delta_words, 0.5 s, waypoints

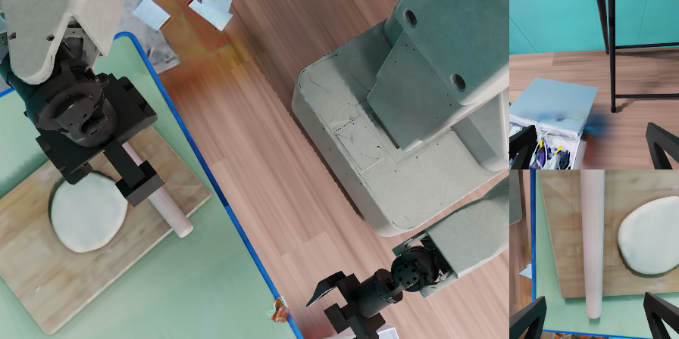R -180 635 166, -1 100 0, -78 -1 -63, 79. L 132 993 -86, -63 62 -47, -51 13 85, 89. Base. Camera 763, 0 98 20, 100 0 0

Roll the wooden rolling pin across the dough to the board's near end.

done
